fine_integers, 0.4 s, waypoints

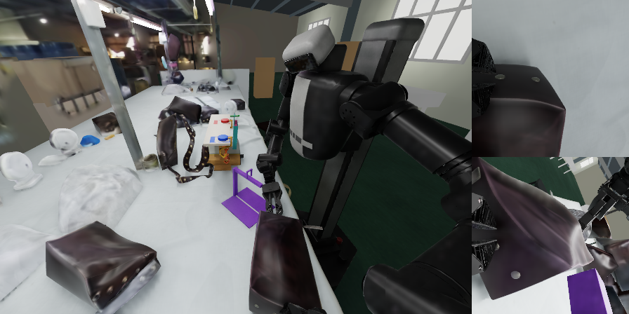R 237 202 70, 22 96 -20, 90 -28 -34, 11. L 343 511 100, 27 -56 -78, -43 -80 42, 9. Camera 482 658 662, -15 -84 -52, -98 18 -1
23670,20171,7043,-16645,-8991,-10208,1074,34306,51135,10009,25053,-4714,5287,910

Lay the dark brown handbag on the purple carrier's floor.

23324,18786,7950,-16741,-8506,-10684,1036,34691,47891,9864,24593,-5231,4969,1058
